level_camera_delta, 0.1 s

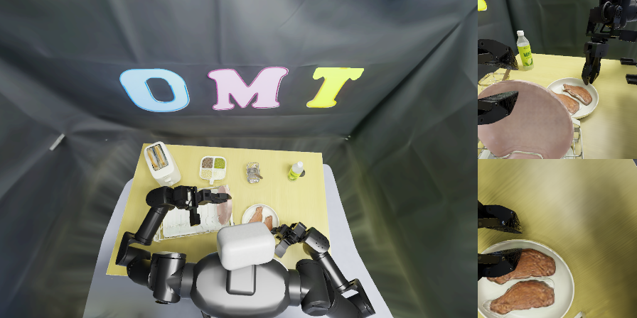R 202 1319 162, -25 96 8, -73 -24 64, 25. L -55 1129 311, 79 61 10, -60 80 -8, 35. Camera 1357, 0 90 43, 100 0 0

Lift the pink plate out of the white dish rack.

R499508500500500500475 L507504500500500500465
